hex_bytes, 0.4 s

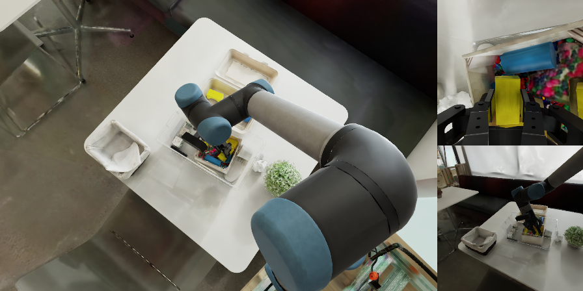R 18 888 207, 35 87 -35, -69 49 53, 28. Camera 945, 0 97 25, 100 0 0

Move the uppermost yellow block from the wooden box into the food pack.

7EB6654696777C979EFFF
